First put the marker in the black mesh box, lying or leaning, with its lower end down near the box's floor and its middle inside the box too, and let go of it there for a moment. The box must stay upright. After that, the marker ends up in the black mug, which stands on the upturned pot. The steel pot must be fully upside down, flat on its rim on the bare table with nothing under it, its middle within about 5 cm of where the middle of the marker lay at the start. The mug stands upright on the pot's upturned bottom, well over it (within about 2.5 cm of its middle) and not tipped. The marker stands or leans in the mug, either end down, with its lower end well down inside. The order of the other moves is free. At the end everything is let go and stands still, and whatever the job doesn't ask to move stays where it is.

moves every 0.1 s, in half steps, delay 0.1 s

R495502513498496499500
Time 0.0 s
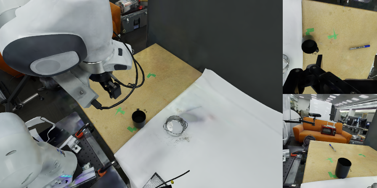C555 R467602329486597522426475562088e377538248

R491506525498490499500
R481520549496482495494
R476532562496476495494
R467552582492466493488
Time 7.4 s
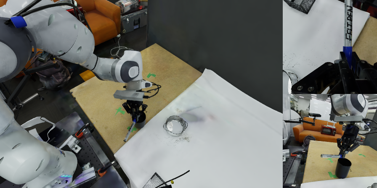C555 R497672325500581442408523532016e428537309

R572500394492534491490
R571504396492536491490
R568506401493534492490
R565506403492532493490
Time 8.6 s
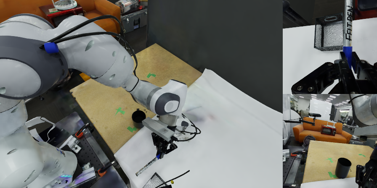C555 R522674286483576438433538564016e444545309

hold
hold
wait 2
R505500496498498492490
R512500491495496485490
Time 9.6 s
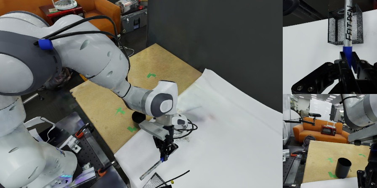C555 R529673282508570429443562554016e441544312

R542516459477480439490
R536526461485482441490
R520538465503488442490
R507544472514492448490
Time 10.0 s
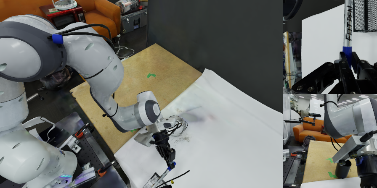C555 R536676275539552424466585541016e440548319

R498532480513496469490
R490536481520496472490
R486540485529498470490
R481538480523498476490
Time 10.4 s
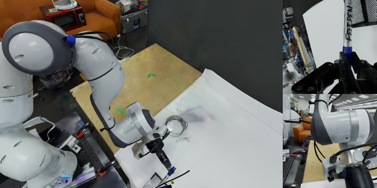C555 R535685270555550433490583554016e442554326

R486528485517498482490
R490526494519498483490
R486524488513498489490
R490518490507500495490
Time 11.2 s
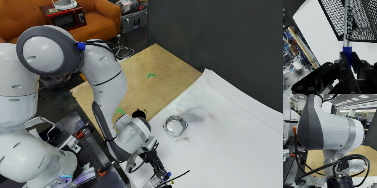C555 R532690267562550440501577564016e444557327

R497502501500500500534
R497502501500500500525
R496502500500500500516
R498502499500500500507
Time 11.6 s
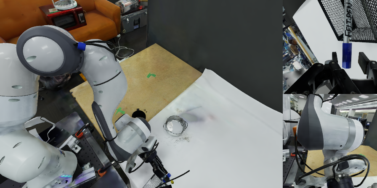C555 R532691267562550440501577564046e444557327

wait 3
R494496506
R490492510
R484478528503502499500
R483468538505506499500
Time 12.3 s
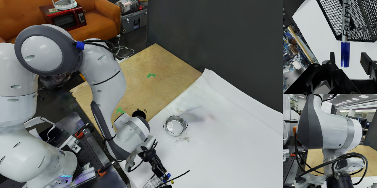C555 R530690270562550440501576565050e442554326

R489458560513510498500
R493456572517514498500
R509456593525518496500
R519460603529522494500
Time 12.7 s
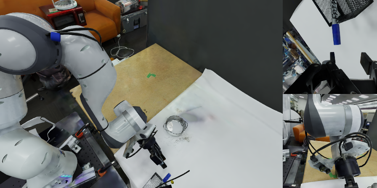C555 R530682283559555441508568573050e436547321

R531472615533522494494
R535482619533524494494
R537494620535524495494
R539502621535524495500
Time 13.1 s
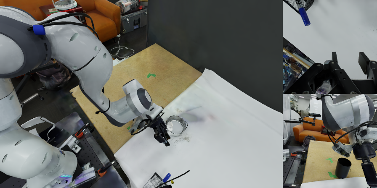C555 R537676310553567448527544585043e434544318

R539514621536524493500
R541518622536524493500
R542524616533524494500
R542526612533524494500
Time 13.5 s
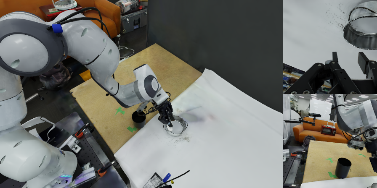C555 R545679335549577458545519587041e438550324

R542534591528520495500
R542538572524514495500
R535536543516510496500
R530532529511506497500
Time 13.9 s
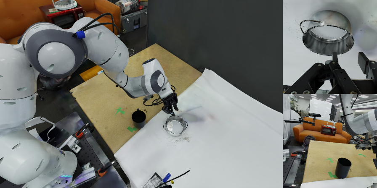C555 R552686349548581465555504584041e443557329

R517522510504504500500
R515516502
R506508497
hold
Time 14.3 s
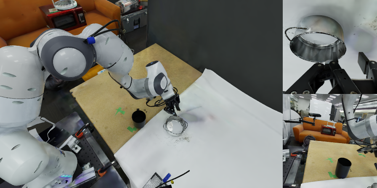C555 R556691351547582467557501582041e447562331

hold
hold
hold
hold
hold
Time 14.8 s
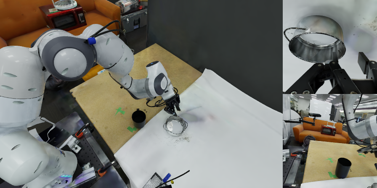C555 R556691351547582467557501582041e447563331

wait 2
R501504498500494500500
R500510496500488500500
R502522492501482498500
R506530490501480498500
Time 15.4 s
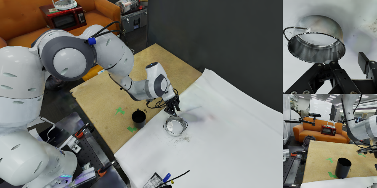C555 R556692351549582471550501587041e447563331

R511538488501482498500
R516540488500486500500
R518534492500492500500
R522526494
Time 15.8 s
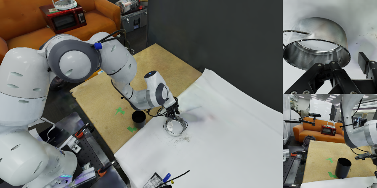C555 R558700348552582476541500591041e450567332

R515516497
R509514501
R503508502500500500460
R502504501500500500460
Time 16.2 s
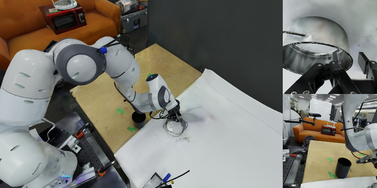C555 R560702348552582476541500591038e452570332

R502502501500500500462
R500502500500500500471
R500502500500500500481
R500502500500500500490
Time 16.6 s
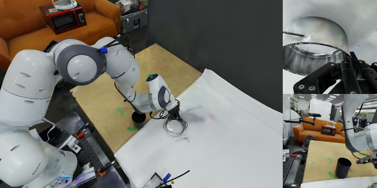C555 R560702348552582476541500591006e452570332

R500502500500500500494
R500502500500500500494
R500494500500500500494
R500484500
R496458502501498505494
R491438504504498509494
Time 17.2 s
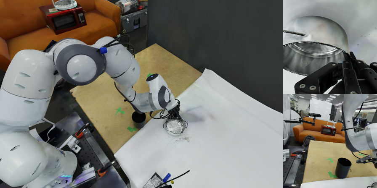C555 R560700348552582477540500592006e451567330

R479416509504496516494
R466412515505494519494
R446414529508492526494
R433418536508490530494
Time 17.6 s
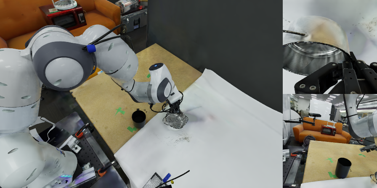C555 R554682352542589483537500593006e449554319

R417436545509490533494
R409448554510490531494
R398464561510490531494
R397472559510490531494
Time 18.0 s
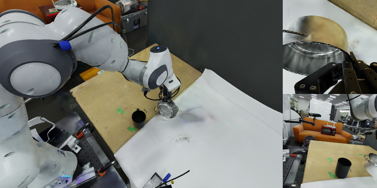C555 R539672362525596491530501595006e444545310

R396478560510490531494
R395484562511492529494
R395492562511492529494
R395494562511490529494
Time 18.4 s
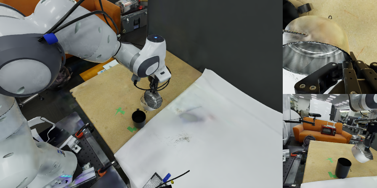C555 R515668377501600500523500597006e439541309

R396500560511490529494
R397504563511490529494
R396512565511490529494
R399516564511490529494
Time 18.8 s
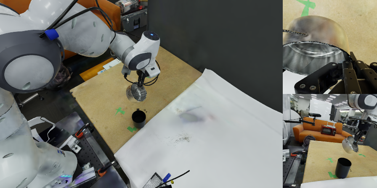C555 R492670390480598507516497599006e438542311

R399518564509490528494
R399518564508490530494
R400520565510490531494
R401522563511490529494
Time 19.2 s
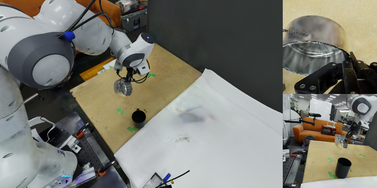C555 R471674403459591511510493599006e441546316

R401522563511492529494
R398520566511492529494
R399520567511490529494
R401522563509490528494
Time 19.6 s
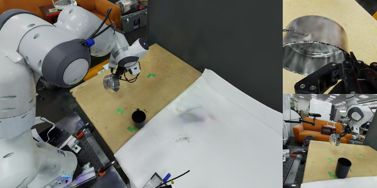C555 R452679415443581514506487599006e445553321

R404520563509490528494
R408518560510490527494
R426514550508492523494
R438512540505494519494
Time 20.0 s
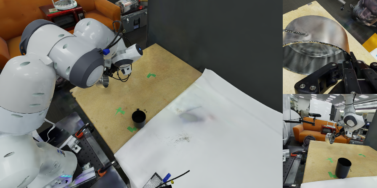C555 R431684428426566514502481598006e450564329

R459506527505496512494
R471504518504498509494
R489498507
R495496504
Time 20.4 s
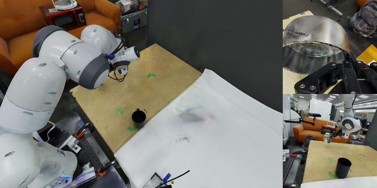C555 R424685432422560515502479598006e451570333

hold
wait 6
R501510498
R501518498
R501536498501502498494
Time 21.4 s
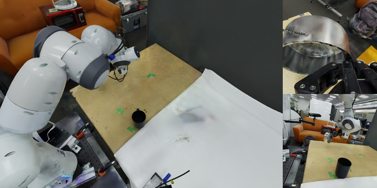C555 R424685432421560514502479598006e451571333

R502546501
R499546502
R499540502501502498494
R502524504
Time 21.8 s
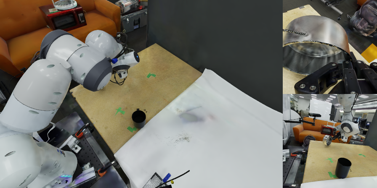C555 R424694432422561515502479598006e452574335

R502514501
R500504500
R500504500
R499502502500500500534
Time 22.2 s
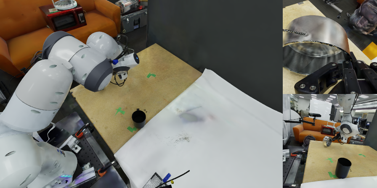C555 R424696432423561516503478598006e452576335

R500502500500500500534
R502502501500500500532
R502504501500500500523
R500502500500500500514
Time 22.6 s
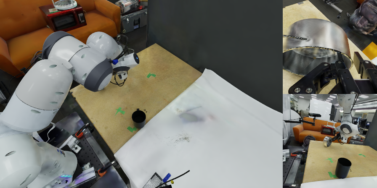C555 R424696432423561516503478598030e452576336

R500502500500500500505
hold
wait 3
R507494500
R515486497
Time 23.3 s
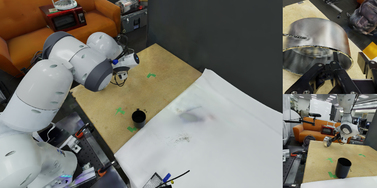C555 R425696432423561516503478598040e452575335

R527474493501496498500
R535466490502494497500
R536458489504484489507
R535452488507474483507
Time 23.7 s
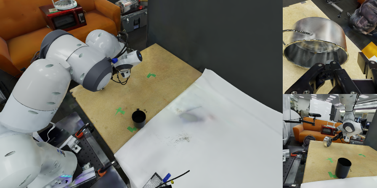C555 R430691431423563514499476597041e452573334

R520450489510462474514
R510454490513454469510
R495462485516446463518
R487464483517442462511
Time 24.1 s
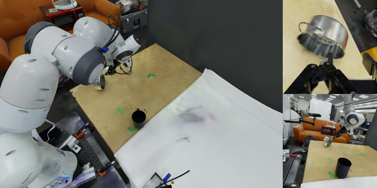C555 R434681429435576500466470589058e446565333

R482468478517442462520
R479470476518444460511
R476476473520444461517
R475478472521444459508
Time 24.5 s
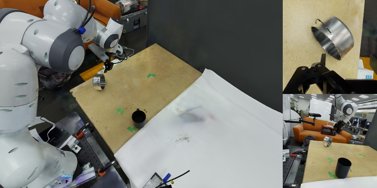C555 R429672425465593489420477556079e433552330

R472488472520444461509
R471496474520444461500
R476518477516454468500
R482530478516462472500
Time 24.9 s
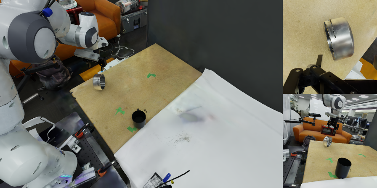C555 R422671420494600494402495518088e422543324

R492540486511472481500
R494540490508480486500
R499532497504492493500
R502526501
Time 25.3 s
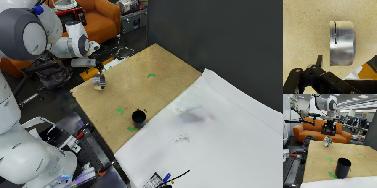C555 R421678418505600500400505503088e419542324

R503514502
R502504501
hold
hold
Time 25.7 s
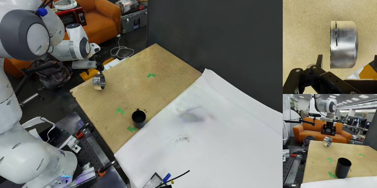C555 R421680418505600500400505503088e419543325

hold
R502508501
R502514501
R503528502
R505536503501502498500
R505540503
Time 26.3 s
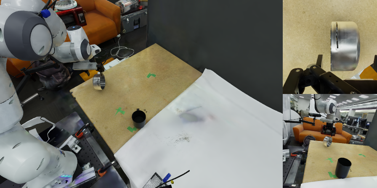C555 R422684418505600500400505503088e420544327

R502538504
R501526503
R503518502
R502506501500502500460
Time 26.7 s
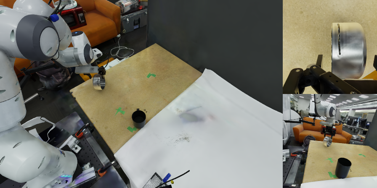C555 R422690418505600500400505504088e421548330

R501504503500502500460
R499502502500500500460
R497502501500500500460
R500502500500500500460
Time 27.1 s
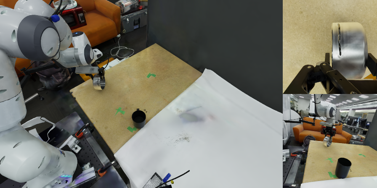C555 R422691418506600500400506505057e421548331

R500500500500500500460
R500500500500500500460
R504500500499500506460
R509498501500500512490
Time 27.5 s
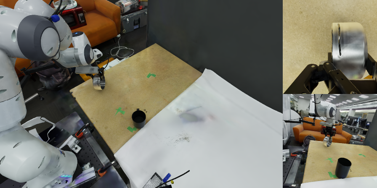C555 R423691418505600500400505505057e423548330

R519494499501500526490
R524494498502498536490
R533494498502498549490
R535494499501498554490
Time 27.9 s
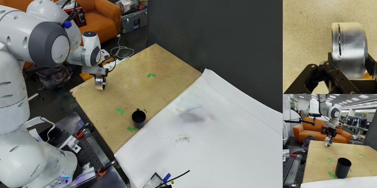C555 R428690418482598501402482505057e433551327

R534498501502500557490
R533502503503500555490
R530506503504498553490
R530508503502498552490
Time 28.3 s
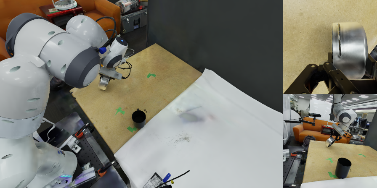C555 R436690417451587502413450504057e450559324

R528510504501500542532
R523510504503498532532
R518512505502498517532
R517512503501500510524
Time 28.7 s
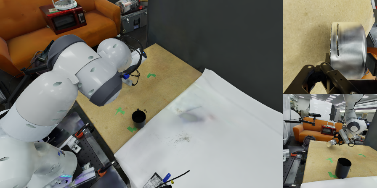C555 R442693417428569503431428503073e463574323

R520516502502500504516
R521522500502500501507
R522526501
R524526502
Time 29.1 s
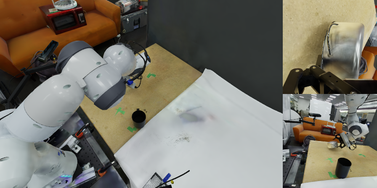C555 R446697417427569503432427503089e465579323

R521520503
R517516503
R512510502
R508506502
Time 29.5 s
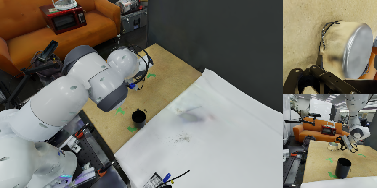C555 R450702417427569503432427503089e466583324

R503502502
hold
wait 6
R507492500
R513486501
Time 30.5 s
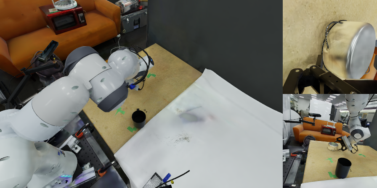C555 R451703417427568503432427503089e467584325

R525470493499502497500
R529458486498504496500
R538444466494510490492
R546440452492514486492
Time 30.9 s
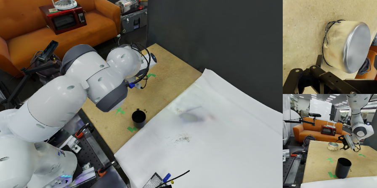C555 R456696416429570504430429505087e466579322

R551438428491520479486
R549440418491524476492
R550450400488526472484
R552456394488526472490
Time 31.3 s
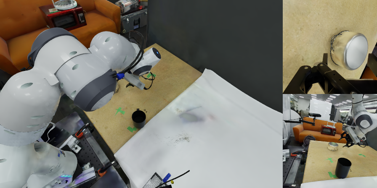C555 R468684401441581508422441521070e459560312

R554460390488526472483
R555460388489528471491
R555462388487528470486
R555466388486526471493
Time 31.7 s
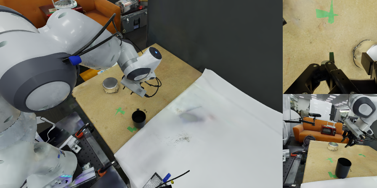C555 R482674376464593510418463544050e442541300

R556474389488526472491
R560482387488526472500
R558496386488526472495
R555506391486524471500
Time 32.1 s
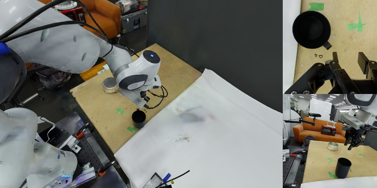C555 R494669353484598506423483561041e430533294

R549522410489520475500
R539534423490516481500
R525536448495512488500
R522536462496508491500
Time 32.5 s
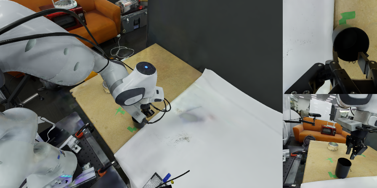C555 R503675337498600501430498571041e428532292

R509528484499504495500
R503524495
R498512499
R499504497
